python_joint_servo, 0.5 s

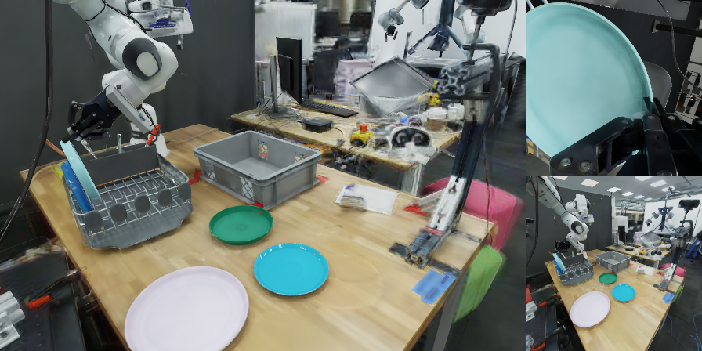R joints 22 28 15 -103 29 84 -67, 273 391 293, -86 7 -51, -52 -13 85, 3. Camera 238 -531 540, 50 75 -43, 81 -58 -5
arm.servo_j([0.389, 0.490, 0.270, -1.804, 0.512, 1.461, -1.165])
arm.gripper.move(0.003)

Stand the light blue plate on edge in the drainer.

arm.servo_j([0.410, 0.572, 0.280, -1.712, 0.518, 1.455, -1.155])
arm.gripper.move(0.000)
